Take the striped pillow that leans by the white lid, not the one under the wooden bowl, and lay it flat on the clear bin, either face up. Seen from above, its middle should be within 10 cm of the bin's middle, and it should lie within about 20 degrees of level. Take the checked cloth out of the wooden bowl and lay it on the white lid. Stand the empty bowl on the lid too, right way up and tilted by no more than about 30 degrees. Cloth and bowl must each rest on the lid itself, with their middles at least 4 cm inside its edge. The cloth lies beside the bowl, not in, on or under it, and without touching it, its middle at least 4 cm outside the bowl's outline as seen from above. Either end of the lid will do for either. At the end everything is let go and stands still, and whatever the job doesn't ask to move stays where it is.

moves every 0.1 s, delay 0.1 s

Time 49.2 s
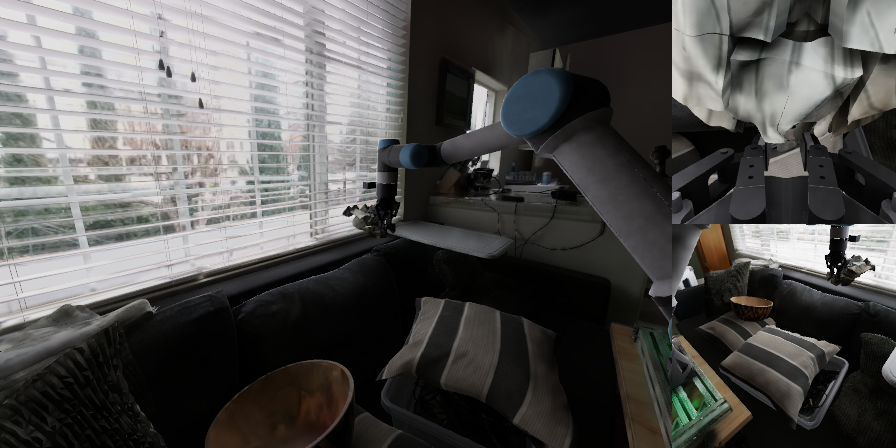C512 R548564503499600502582500557026

R633521609501521501490
R609517586501517500490
R585513564501513500490
R620519576501517500490
R595515558501513500478
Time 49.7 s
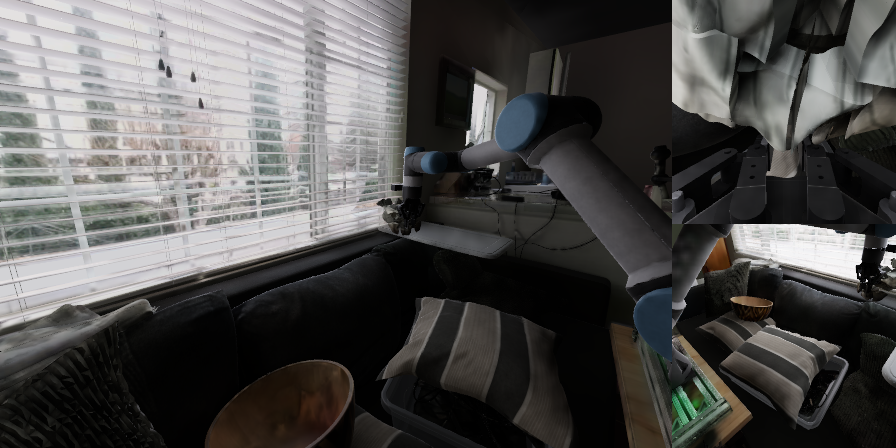C512 R578569529499600503591500542022

R643521575501519500478
R500500500500500500478
R500500500500500500490
R474496486500497500490
R479496489
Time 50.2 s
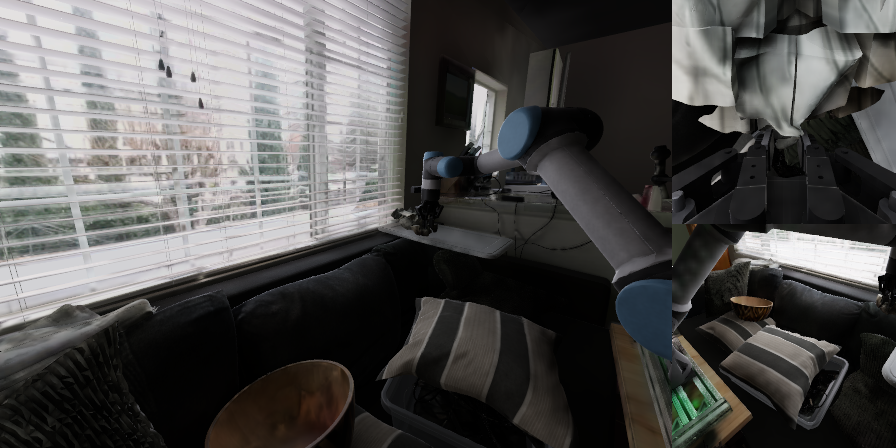C512 R595572538499600503594500535022

R489496495
R494495498
R496495499
R498495500
R499496500
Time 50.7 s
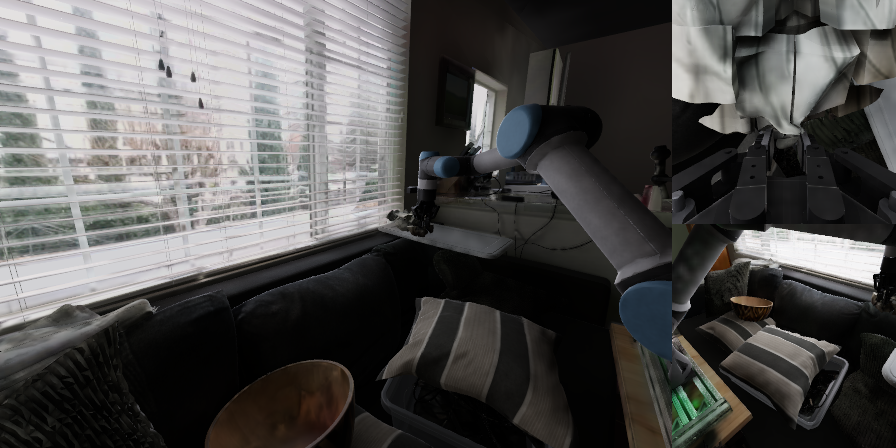C512 R592572537499600503593500536022

R500497500
hold
hold
hold
hold
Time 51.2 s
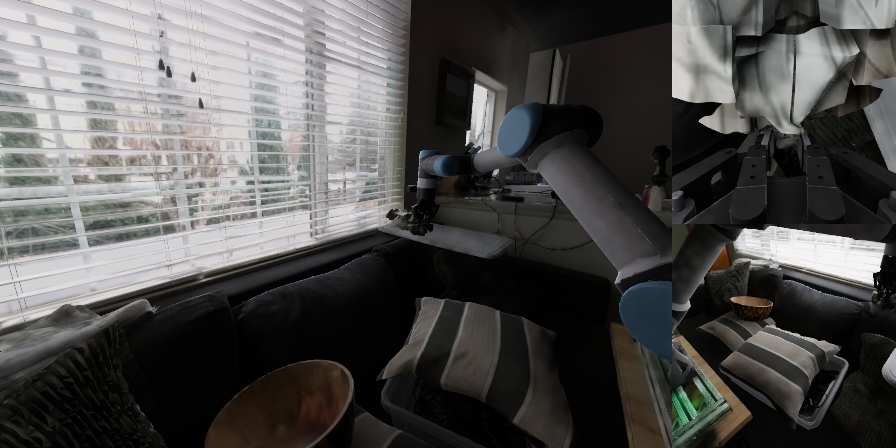C512 R592571537499600504593500536022

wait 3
R523504511500502500490
R580511536500510500490
R656520560501519500490
R646519555500518500490
R618517542500514500490
R654521541500518500490
R620518529500514500490
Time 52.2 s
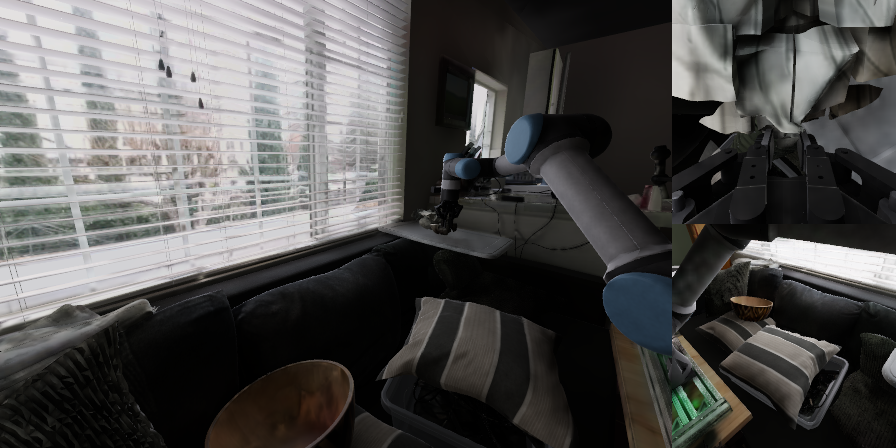C512 R625574550499600504597500522022

R658522529500518500490
R624519520500514500490
R617518515500513500490
R581514508500509500490
R553511504500506500490
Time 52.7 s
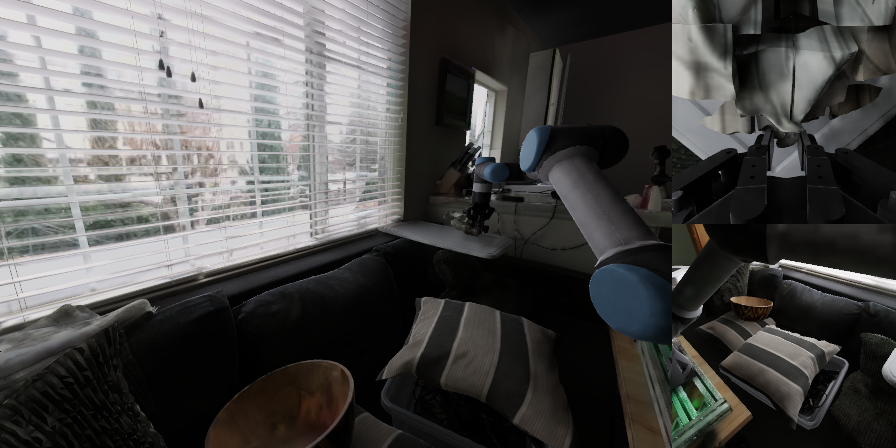C512 R666579558500600505600499506022

R530508502500503501490
R516506501
R508505501
R505505501
R503505501
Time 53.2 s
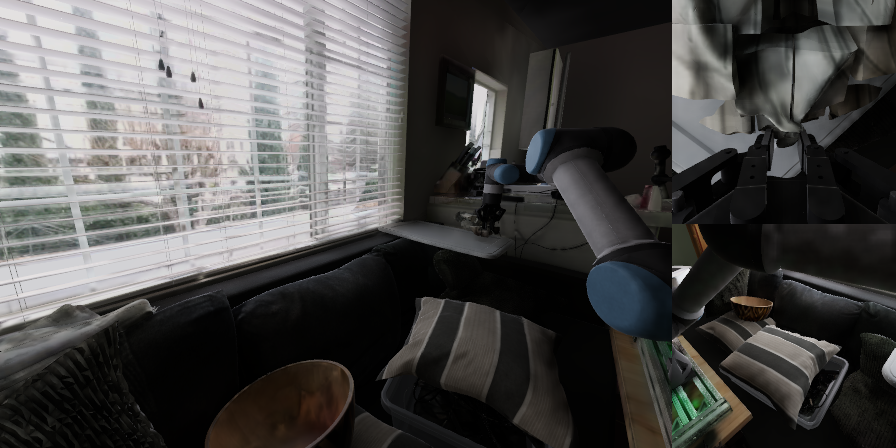C512 R673580559500600505600500503022

R502504501
R500502501
hold
hold
hold
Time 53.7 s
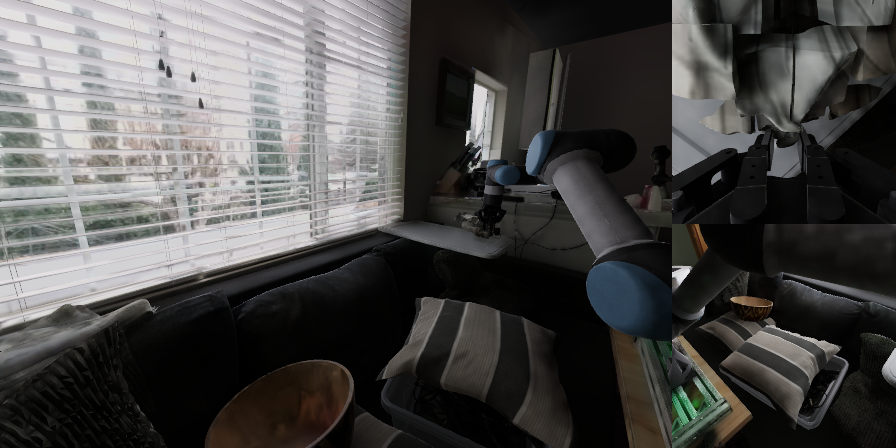C512 R674581559500600505600500503021

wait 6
R499500499
R499501500
R500502500
R500503500
R500504500
R500504500
R500505500
R500505499
R500506499
R500507499
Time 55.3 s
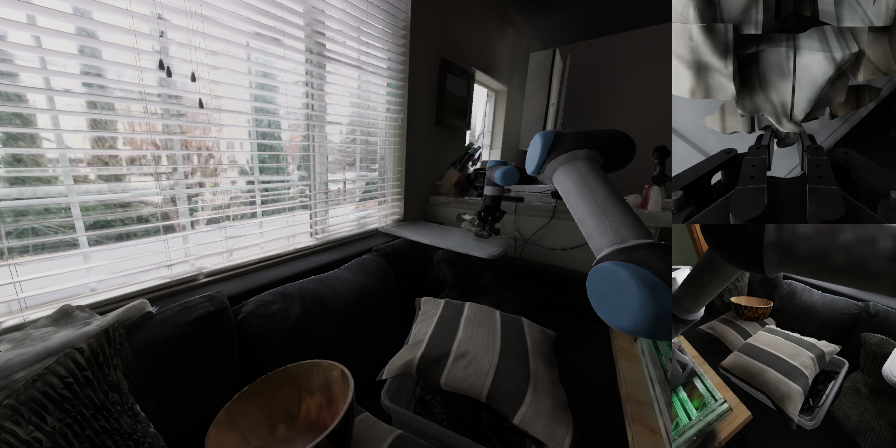C512 R674582559500600505600500503021

R500507500
R500507500
R501507500
R501508499
R500508499
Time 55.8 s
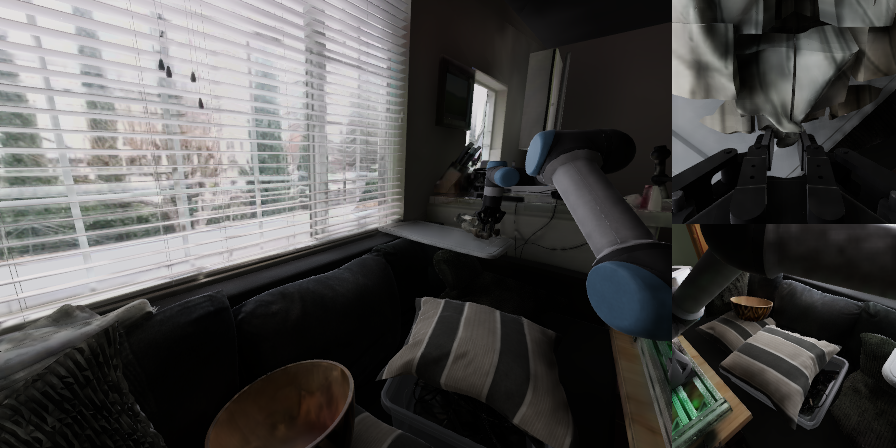C512 R674583559500600505600500503021

R500508499
R500508499
R501509499
R501509500
R501509500
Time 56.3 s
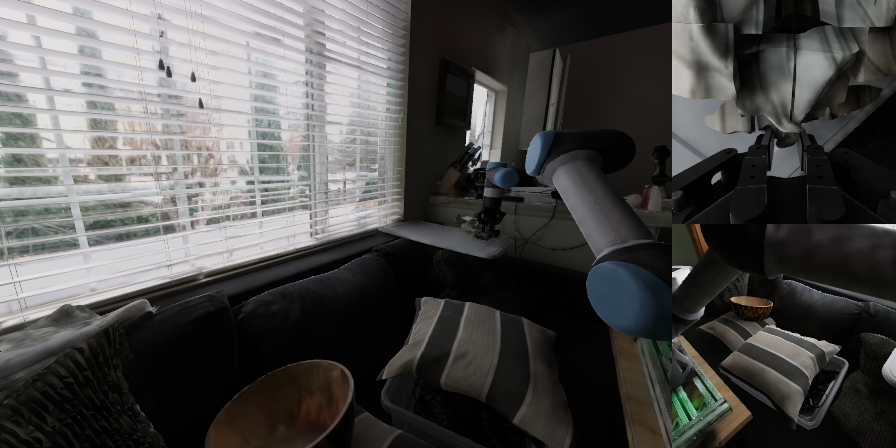C512 R674584559500600505600500503021

R501509500
R500509499
R500508499
R500508499
R501508499
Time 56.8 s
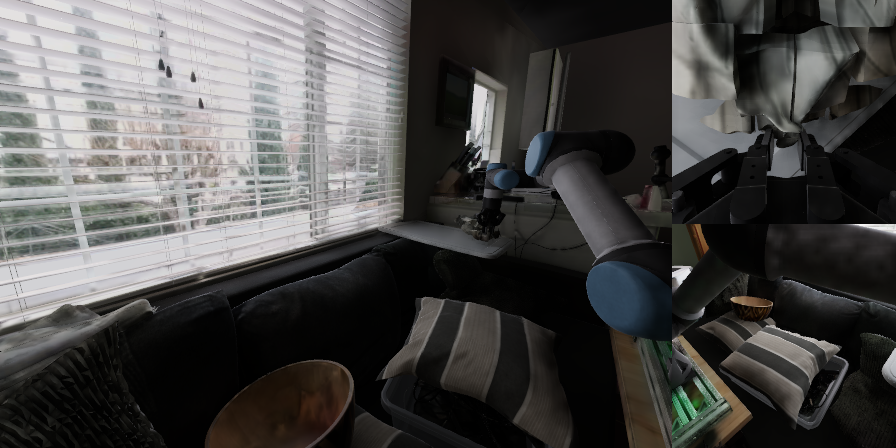C512 R674585559500600505600500503021

R501509499
R501509499
R501509499
R501509500
R501509500
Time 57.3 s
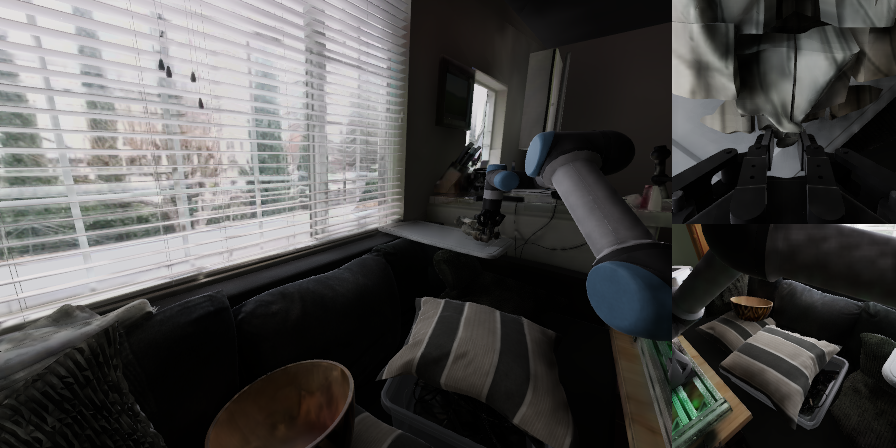C512 R674586559500600505600500503021

R501509500
R501509499
R500508499
R500508499
R500508499
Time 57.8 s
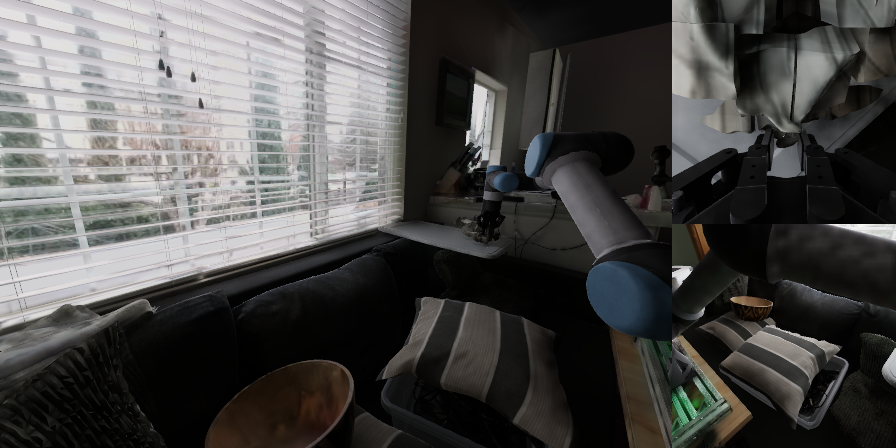C512 R674588559500600505600500503021

R501508499
R501508499
R501508499
R501508499
R501509499
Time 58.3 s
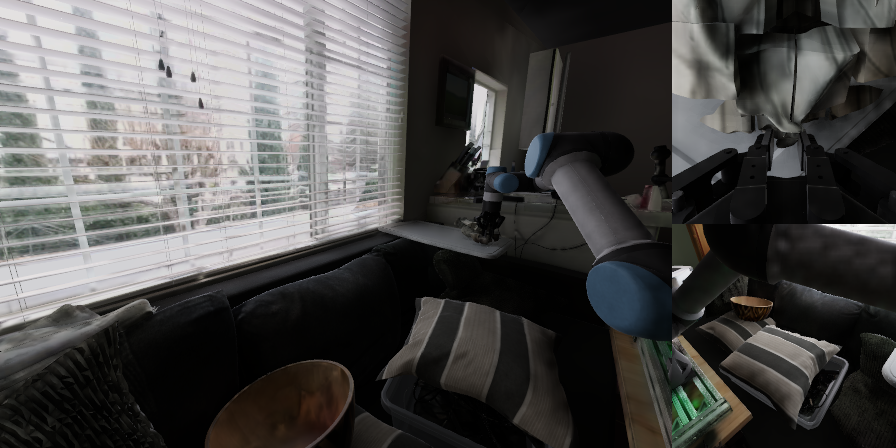C512 R674589559500600505600500503021

R501509499
R501509500
R501509500
R501509499
R501509499
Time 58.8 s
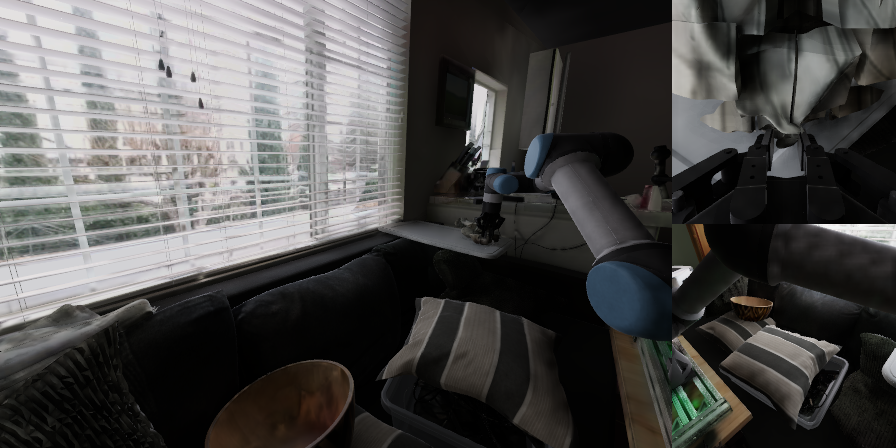C512 R674590559500600505600500503021

R500508499
R500509499
R500509499
R501509499
R501509499
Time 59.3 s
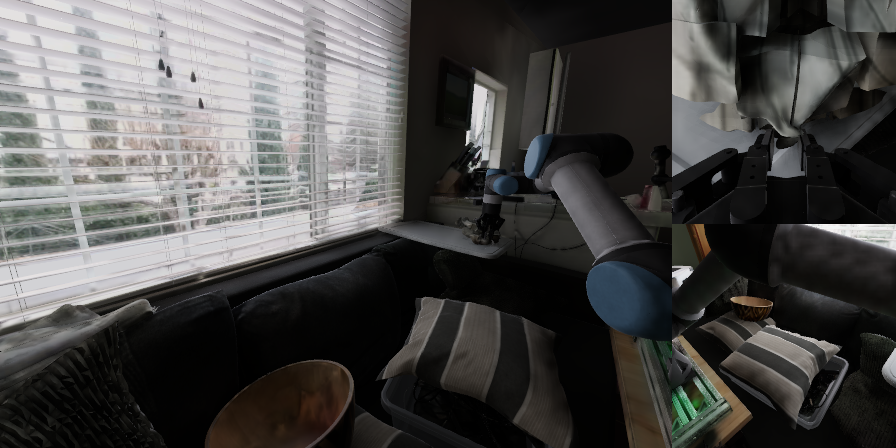C512 R674591559500600506600500503021

R501509499
R501509499
R501509499
R500509499
R501509499
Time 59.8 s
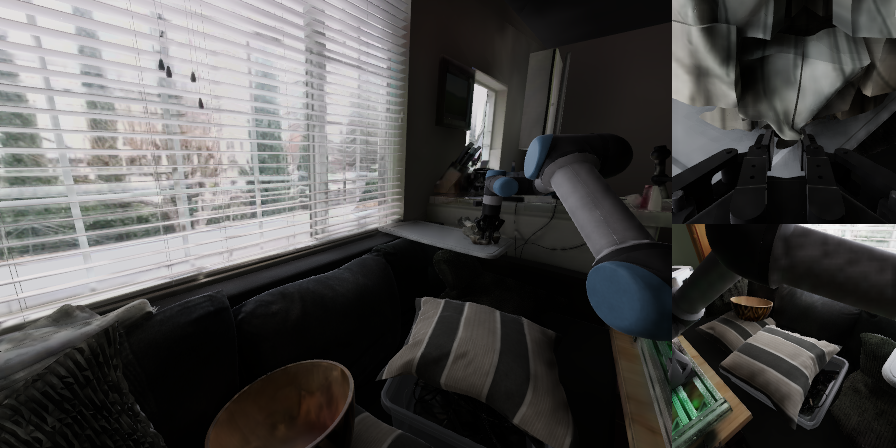C512 R674592559500600506600500503021

R501509499
R501509499
R500509499
R500509499
R500509499
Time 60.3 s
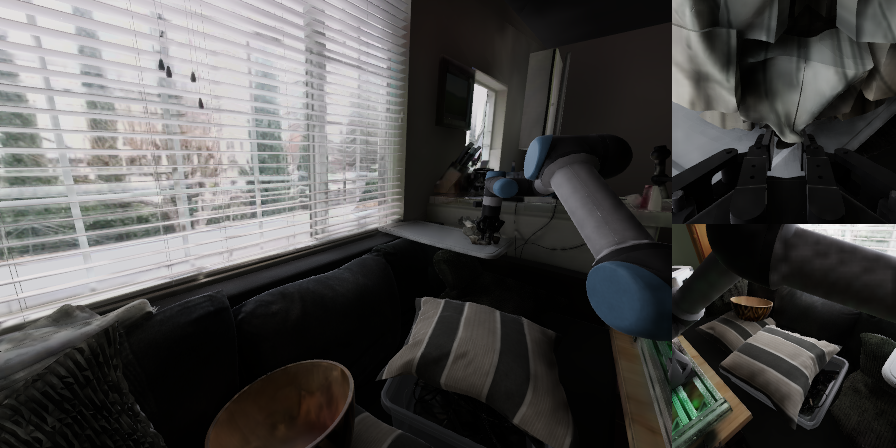C512 R674593559500600506600500503021

R500510499
R500510499
R500500500
hold
hold
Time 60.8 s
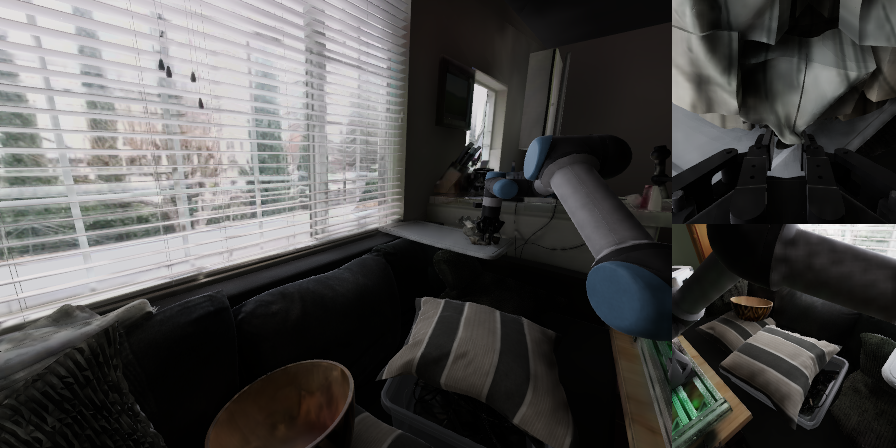C512 R674594559500600506600500503021

hold
hold
hold
hold
hold
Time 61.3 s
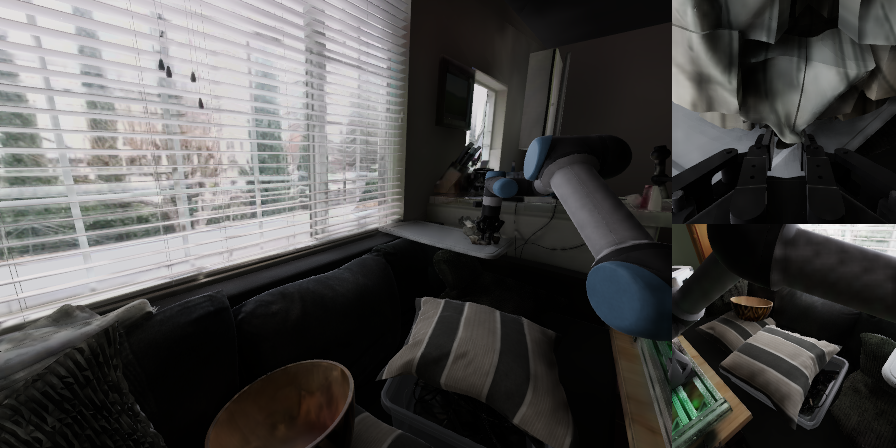C512 R674593559500600505600500503021

R500501500501500500535
R500501500501500500535
R500500500501500500535
R500500500501500500535
R500498500500500500526
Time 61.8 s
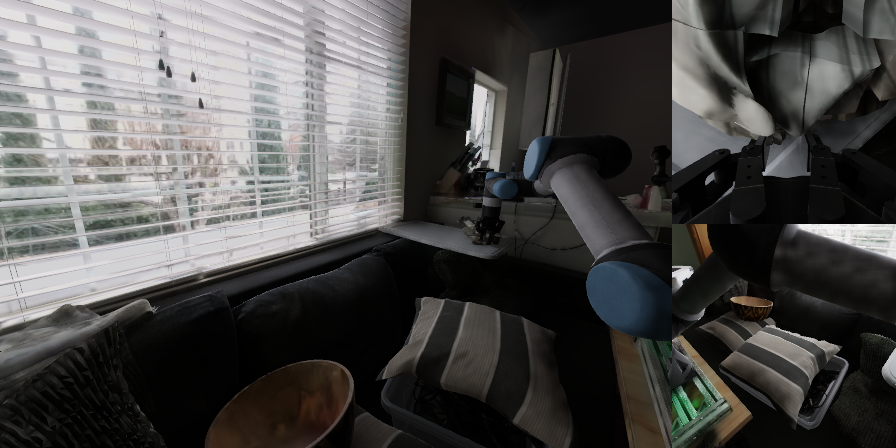C512 R674594559500600505600500503037

R500498500500500500513
R500497500
R500497500
R501497500
R501497500
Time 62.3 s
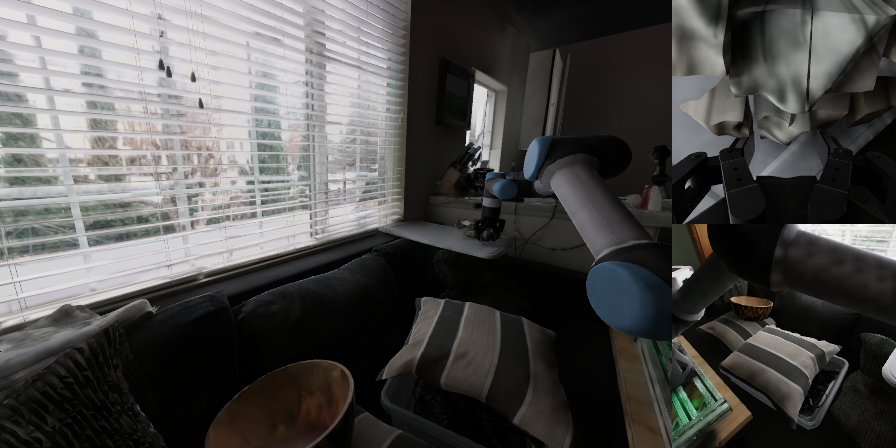C512 R673594559500600505600500503056

R501497501
R501498501
hold
R501493495
R501488489
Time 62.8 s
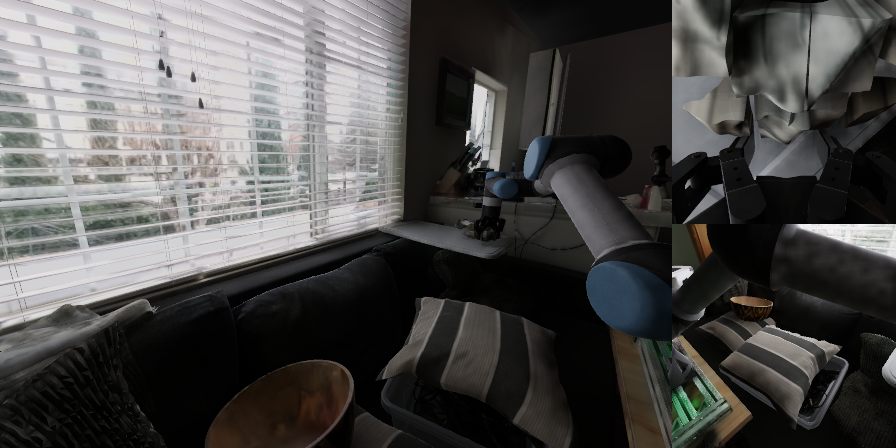C512 R673594559500600506600500503056

R501474479501500500500
R501462472502501500500
R501448473506501500507
R501437477509502500507
R501428483513503500513
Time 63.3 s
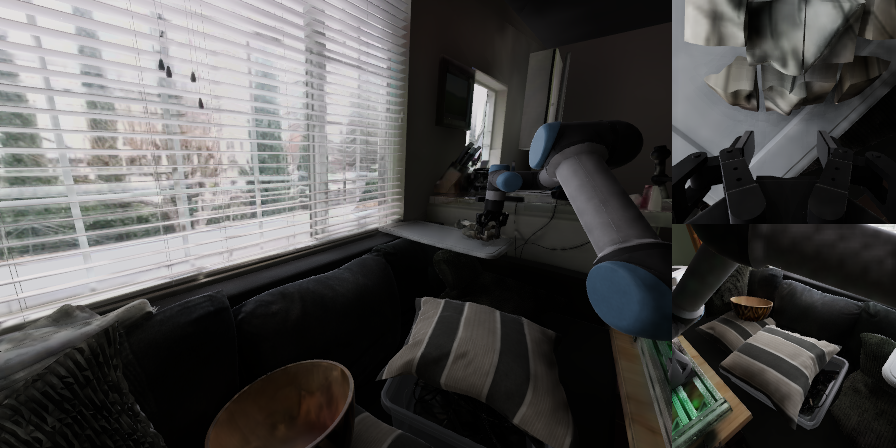C512 R673584554500600508600500503056

R501423489515504500513
R500420493517505500513
R500418495518505500512
R500418496518505500513
R500417497519505500513
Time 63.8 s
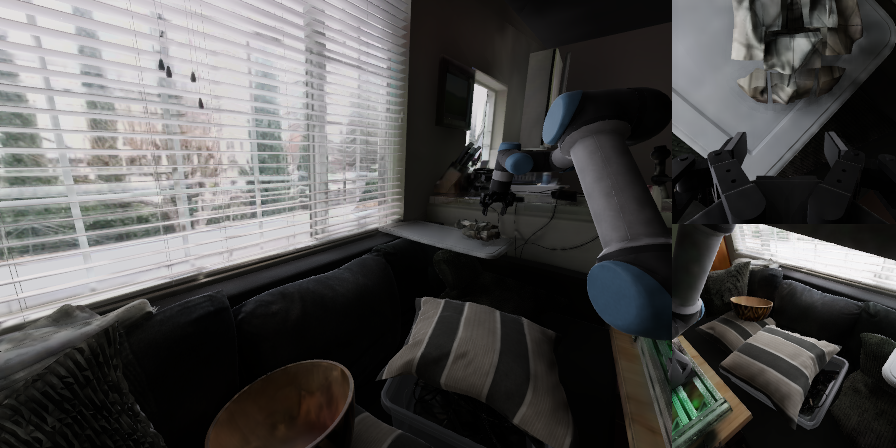C512 R673558551501597525600500499075

R500428497516504500510
R501438498514504500510
R501458498510503500500
R501475498506502500500
R501488499503501500500
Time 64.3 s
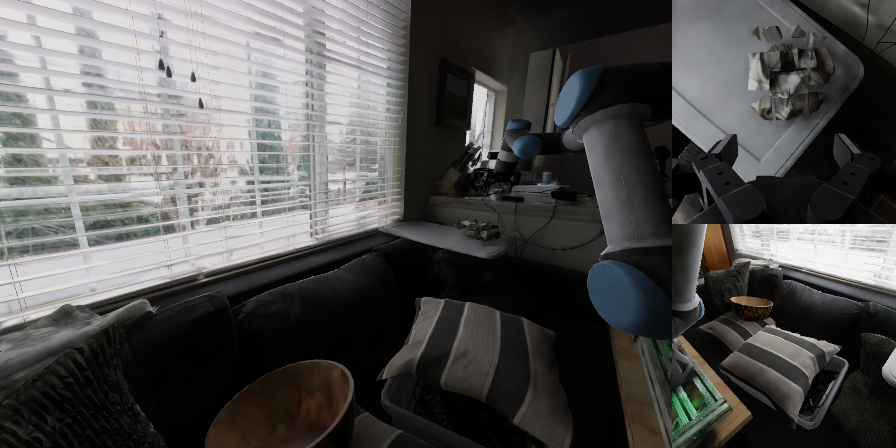C512 R673538550502592540600500495085

R502496499
hold
R502501499
R502502499
R501502500
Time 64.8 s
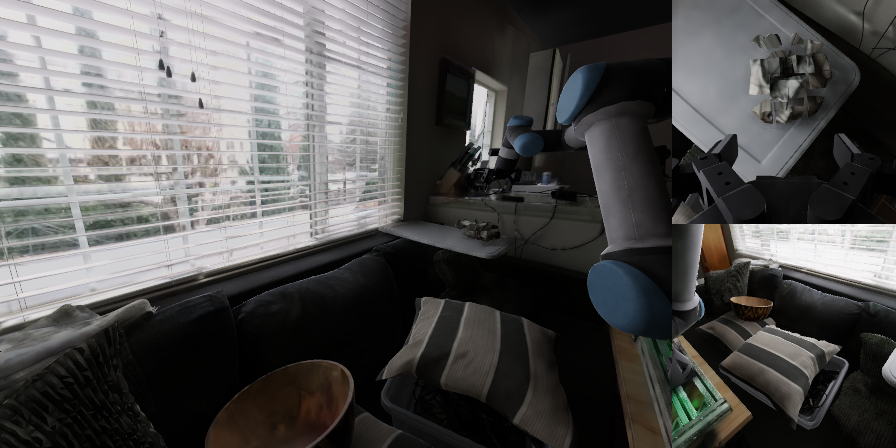C512 R673537550502591541600500495085

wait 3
R495502500
R480505499499500502500
R457511497498501503500
R428518494497501505500
R397525488495501507500
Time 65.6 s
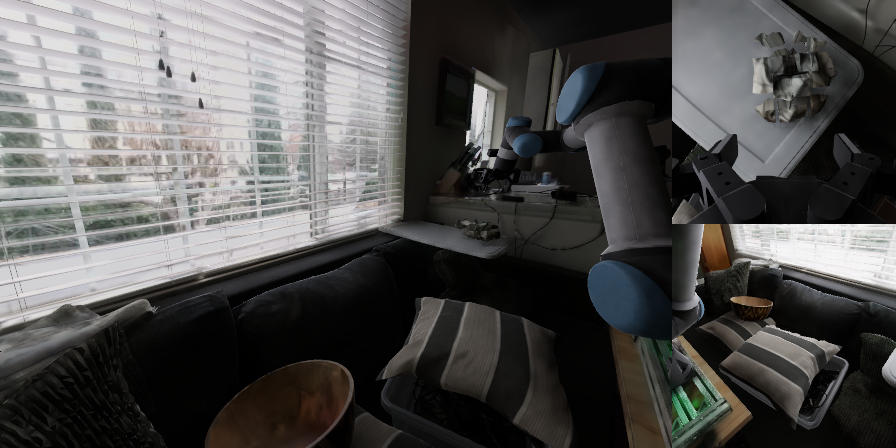C512 R668538550501592540600502494085

R368532480493502509500
R389527482494501507500
R370532471493502508500
R403526476494501506500
R378532463492502507500
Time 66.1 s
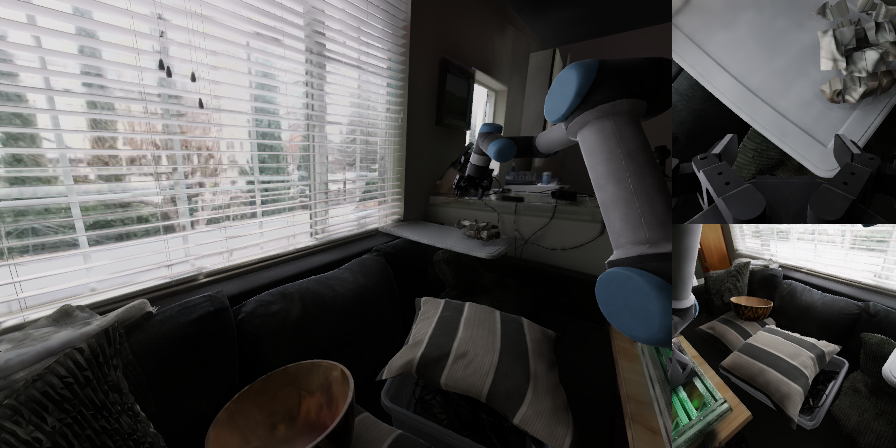C512 R633546544494594535599509492085

R406526469494502505500
R376534452491502506500
R403527460493502504500
R374535440491502505500
R402529451492502504500
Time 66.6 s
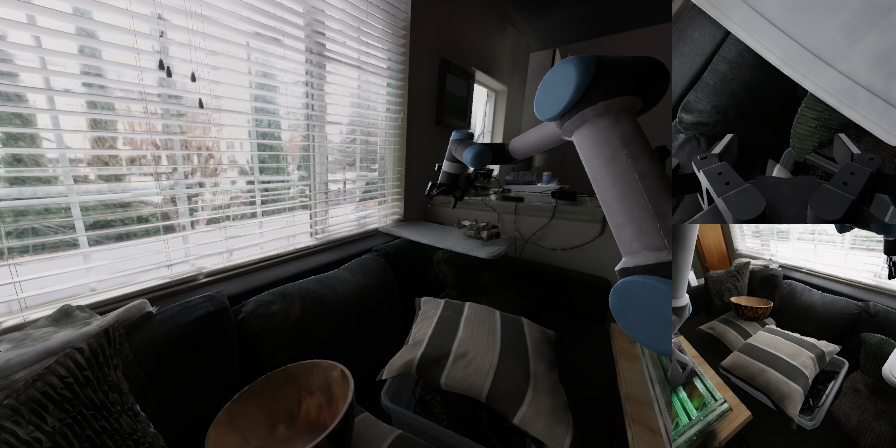C512 R605552534490595529598514489085

R374537426490503504500
R403530440492502503500
R377537413489503503500
R406530430492502502500
R384537401489503501500
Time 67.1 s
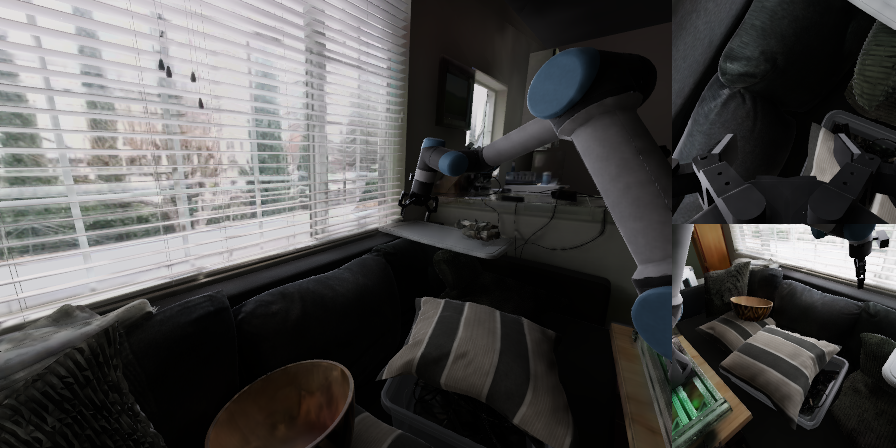C512 R572561515486597521597517484085

R411530421491503501500
R393537391489504500500
R419530413491503499500
R404537382490504498500
R428529406492503498500
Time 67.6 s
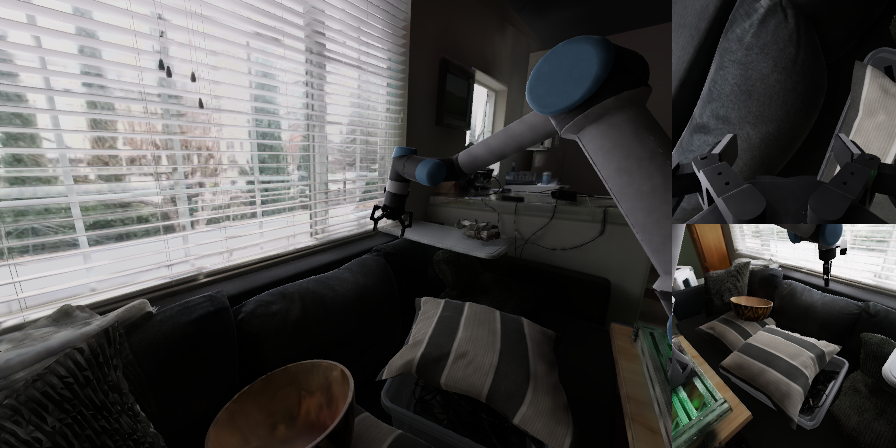C512 R540571486486598511596516478085

R416536375490503497500
R438528402492502497500
R430534373491503496500
R448527400493503496500
R444533372492504495500
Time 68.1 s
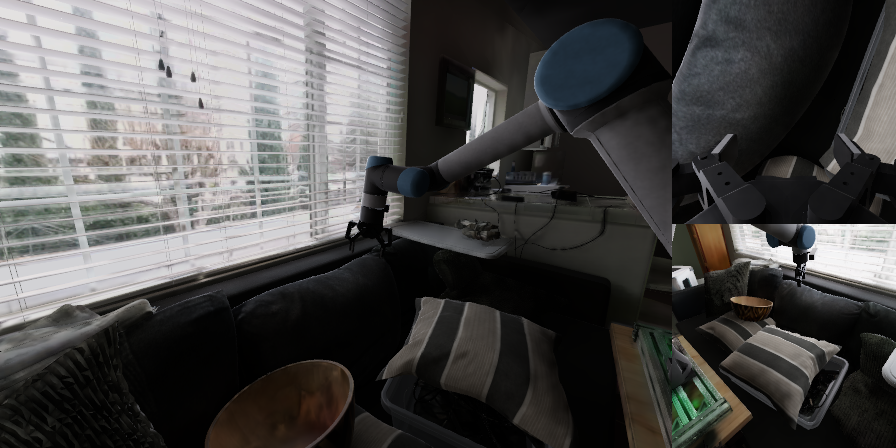C512 R520578456488599504596513474085

R459526400494503496500
R458531375493504494500
R470524403495502495500
R470528381495503494500
R474531365495504492500
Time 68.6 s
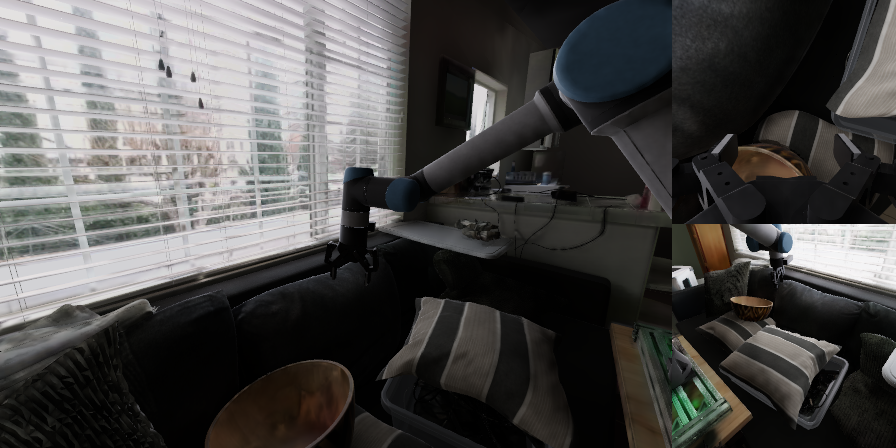C512 R507586424492600498595506470085

R481526388496503493500
R486528379496503493500
R492527379497503492500
R497527379497503492500
R501525387498503492500
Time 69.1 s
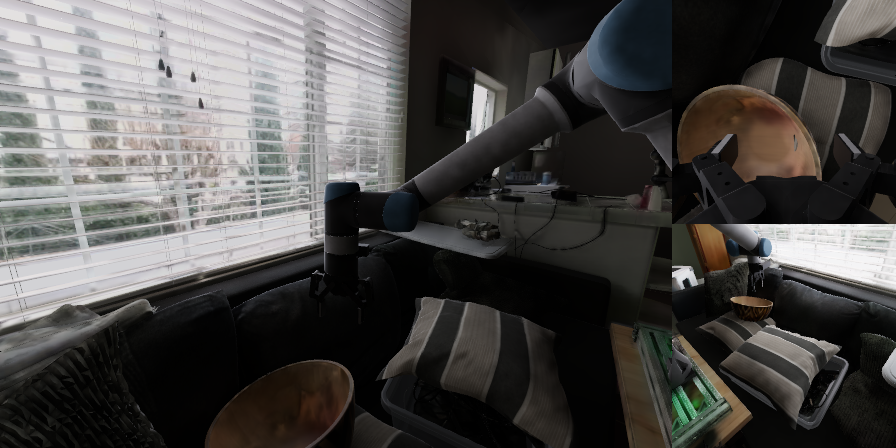C512 R501593388499600494594499466085

R505522404498503493500
R506517429499502495500
R505512453499501496500
R504508472
R502506484
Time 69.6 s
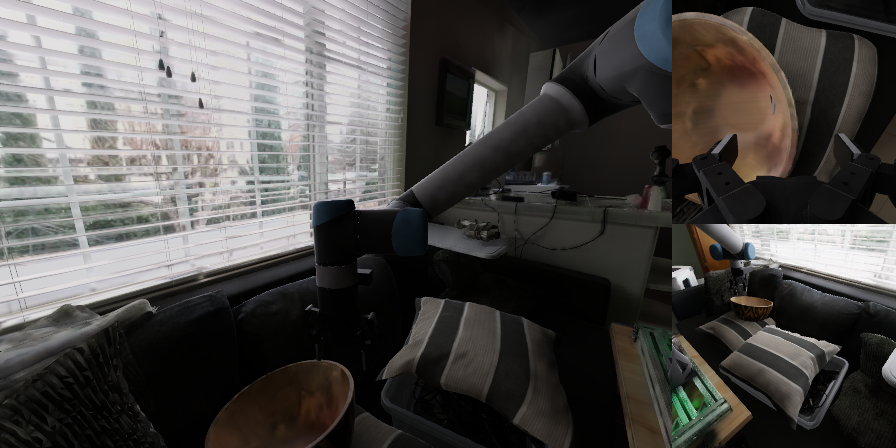C512 R502598362505600492593493463085

R502505491
R501504494
R501504496
R501503497
R501502498
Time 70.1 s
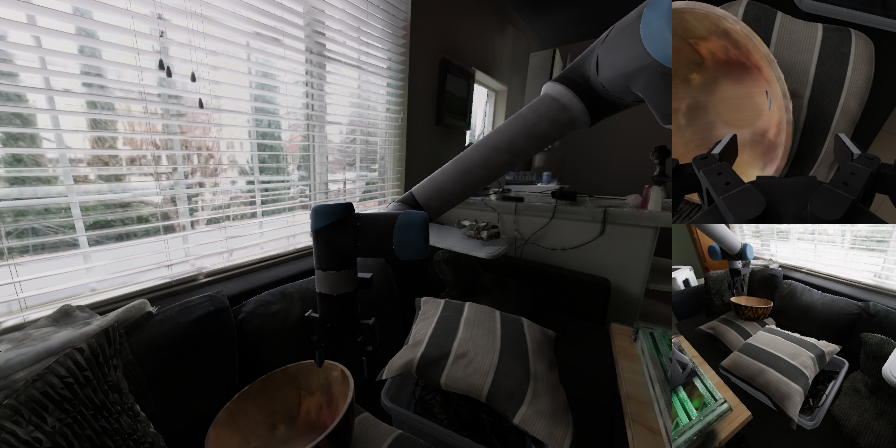C512 R502599360506599492593492463085

hold
hold
hold
hold
R501506500500500501479
R501511500500500501479
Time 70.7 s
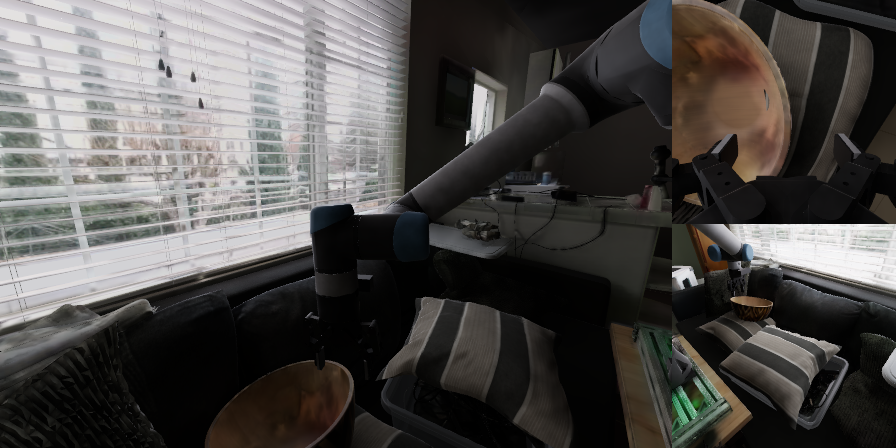C512 R502599359506599492593491464085

R502517499500500501479
R503521499
R503523499499500500492
R504524498
R504524498
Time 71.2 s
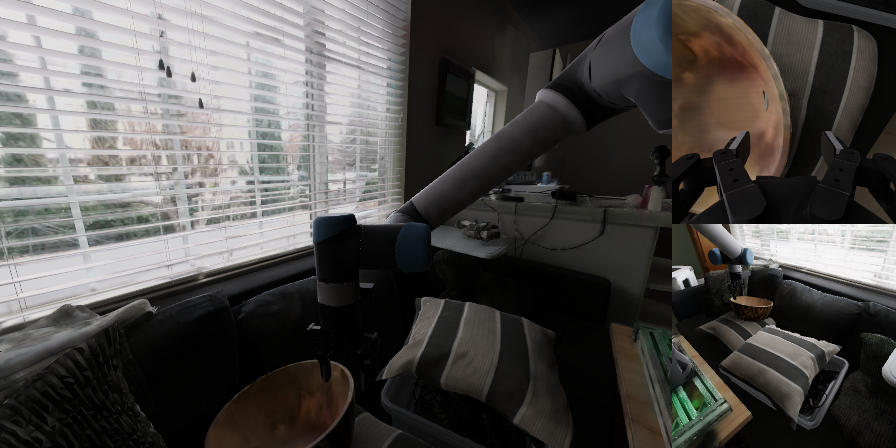C512 R503605359506599491593492464063

R504523499
R503522499
R502520500
R501519500
R501517500
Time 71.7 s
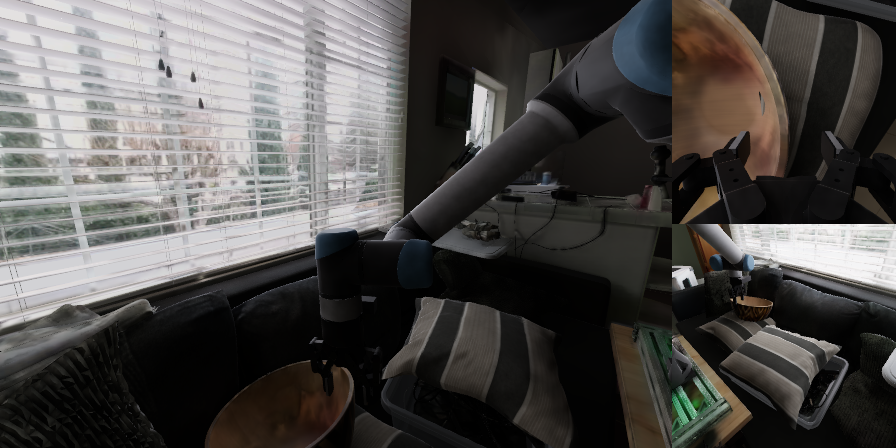C512 R504612358506599491593491464063

R501515499
R501514499
R501513499
R501512499
R500510499
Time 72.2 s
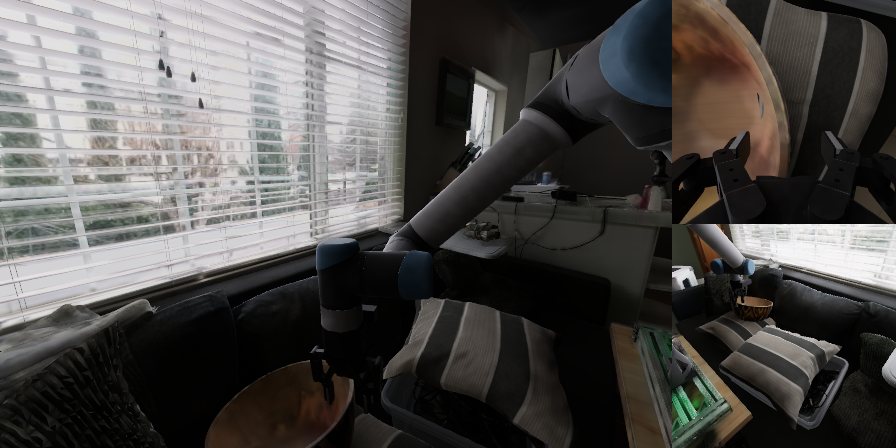C512 R504616358506599491593491464063

R500509499
R500508499
R500508500
R500507500
R500506500
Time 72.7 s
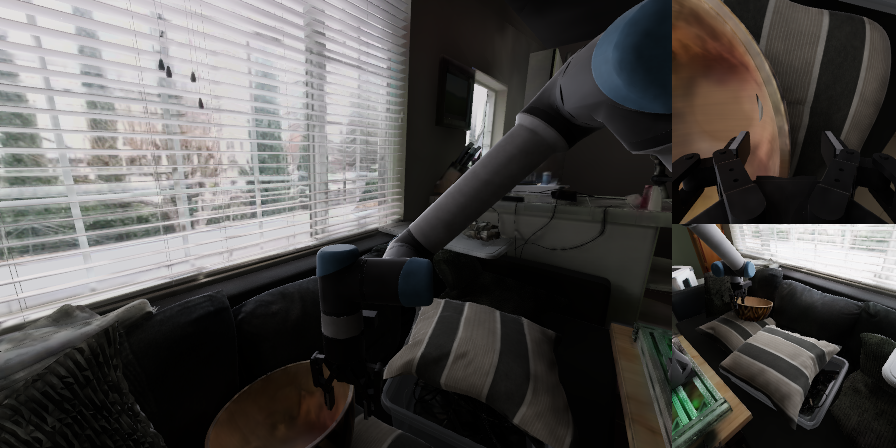C512 R504618358506599491593491464063

R500506500
R500505499
R500505499
R500504499
R501504500
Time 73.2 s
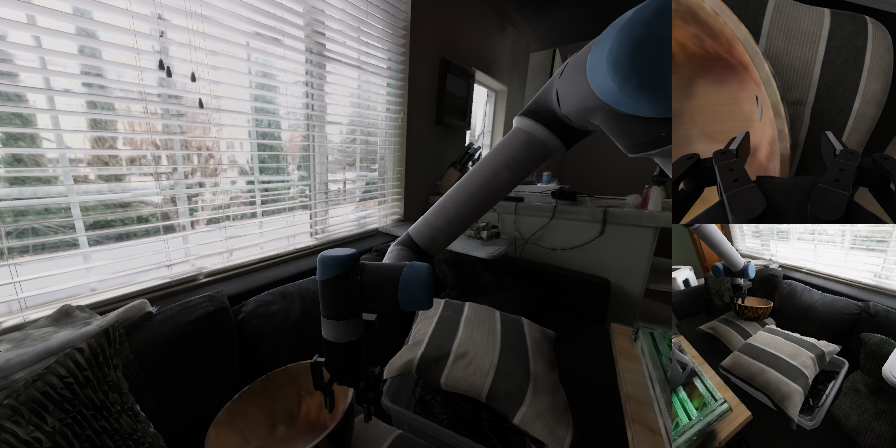C512 R504620358506599491593491464063

R501504500
R500504500
R500504500
R500505500
R500505500499500501500
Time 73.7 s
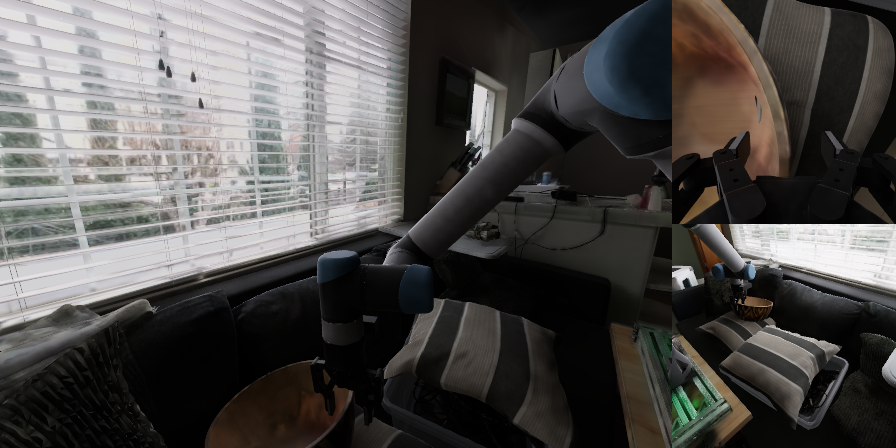C512 R504621358506599491593491464063

R500504500
R500503500499500501460
R500502500500500501460
R500501501500500500460
hold
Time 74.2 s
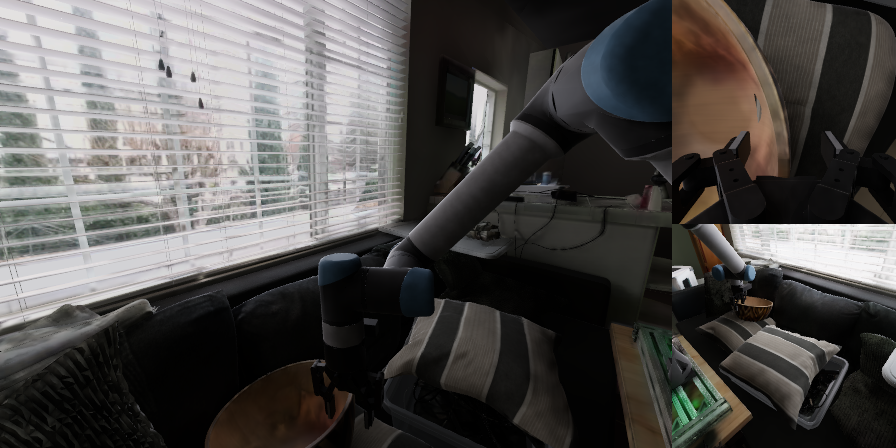C512 R504622357505599490593492464050

R500500502500500500460
R500500502500500500464
R500499501500500500476
R500499501500500500476
R500499500500500500487
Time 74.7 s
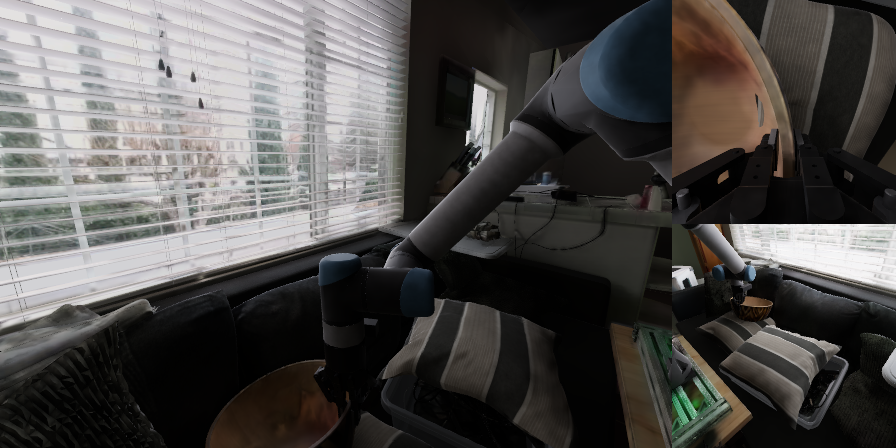C512 R505622357505599490593492464012

R500500500500500500488
R500500499500500500488
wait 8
R500493499
R500486499
R500472499
R499460500
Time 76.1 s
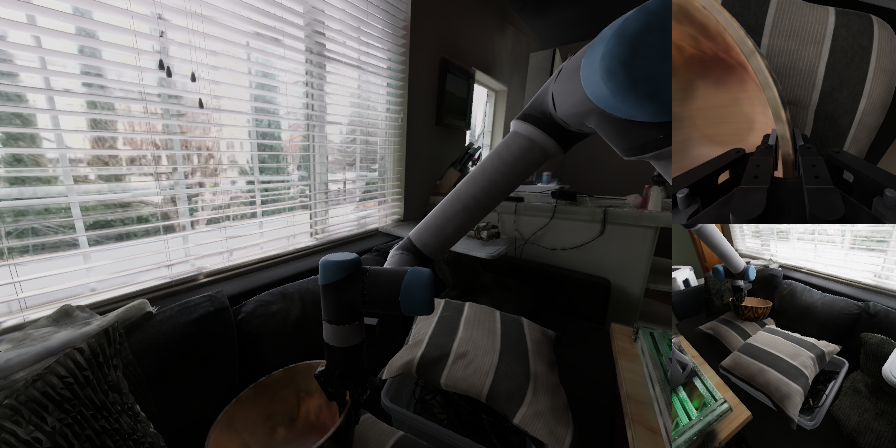C512 R505621357506599490593491464011

R500449500
R500441501
R504434501501500502490
R508429502502500504490
R516425502504500506490
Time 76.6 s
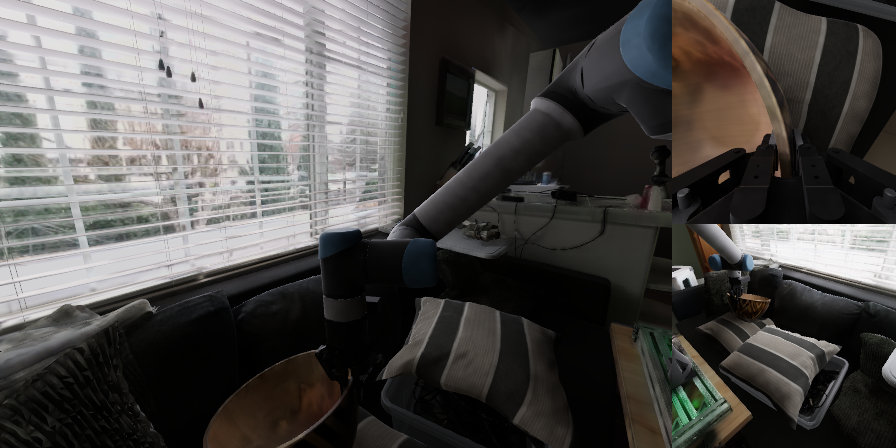C512 R506606357506599490593491464011

R523423503505500507490
R533421503506501509490
R541421504507501510490
R534439504506501508490
R537439505506501509490
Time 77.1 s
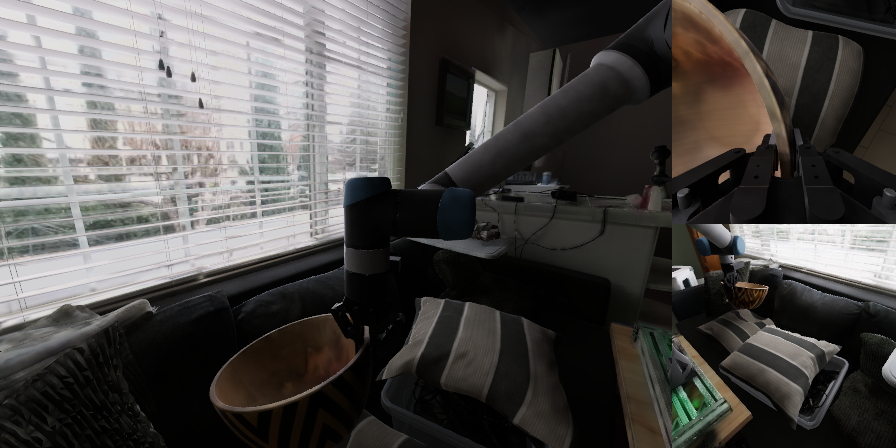C512 R515584357498600495593500463011

R539437505507501509490
R544431505507501510490
R548426505508501511490
R538441504506501509490
R540440504507501510490
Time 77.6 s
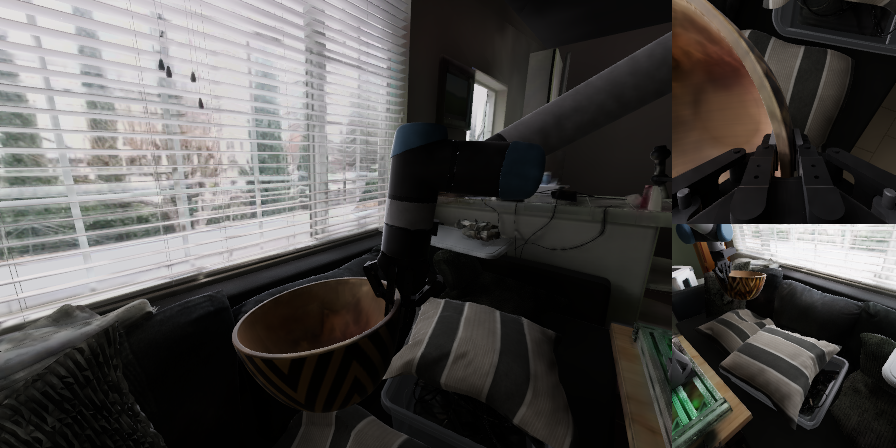C512 R527565357489599501592510463011

R541438504507501510490
R545432504508501511490
R549427505508501511490
R539442504507500509490
R534450504506500508490
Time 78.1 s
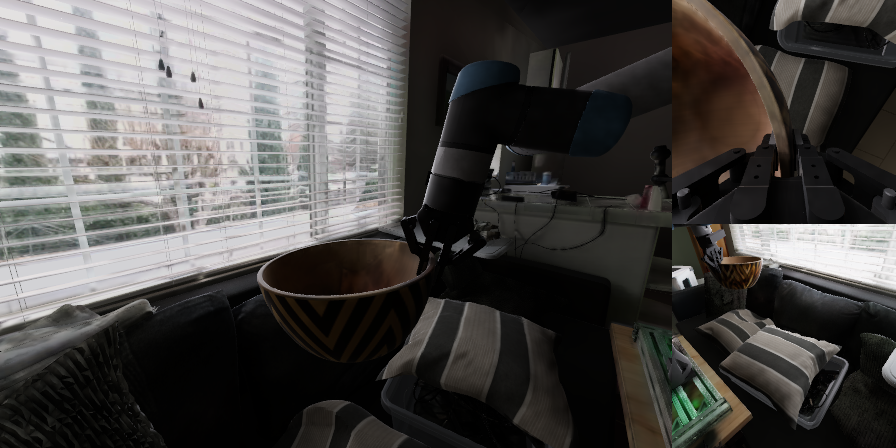C512 R539549357481598507591521464011

R529457504505500507490
R521468503504501505490
R514478503503501503490
R508486503
R504492503
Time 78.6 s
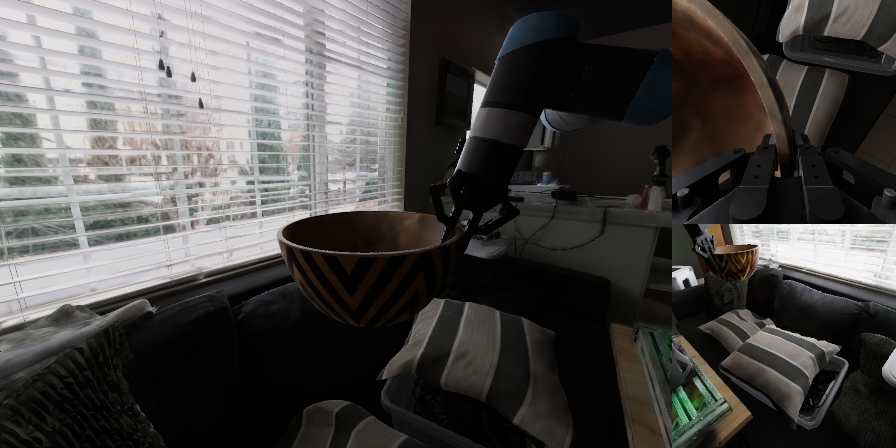C512 R547537358475596512589528465011

R502494503
R501495503
R500496503
R499497503
R499498502
